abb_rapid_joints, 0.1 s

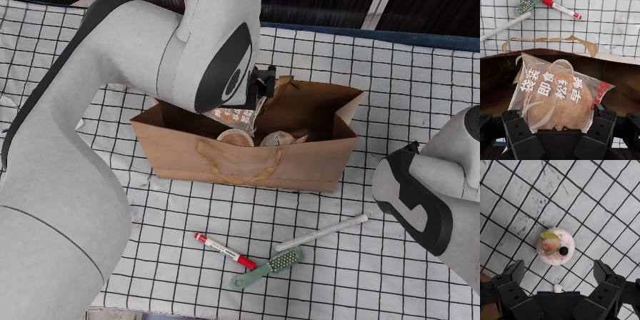R joints 7 8 -13 -141 2 147 3, 474 -303 103, -3 -1 -100, -82 -57 3, 85. L joints 12 -1 -31 -113 -2 112 116, 523 73 333, -2 -3 -100, -4 100 -3, 70. Camera 187 18 1095, 29 4 -96, 12 -99 0
T_ROB_R: MoveAbsJ [6.9,8.0,-13.0,-140.7,1.5,147.1,3.3], vmax, fine, tool0;
T_ROB_R: g_MoveTo 85.0;
T_ROB_L: MoveAbsJ [12.3,-0.6,-30.7,-112.9,-2.0,111.7,115.7], vmax, fine, tool0;
T_ROB_L: g_MoveTo 69.9;

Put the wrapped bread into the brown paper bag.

T_ROB_R: MoveAbsJ [6.7,8.1,-12.8,-141.5,3.1,149.3,3.3], vmax, fine, tool0;
T_ROB_L: MoveAbsJ [12.1,1.9,-31.0,-110.7,1.1,112.3,112.6], vmax, fine, tool0;
T_ROB_L: g_MoveTo 70.0;
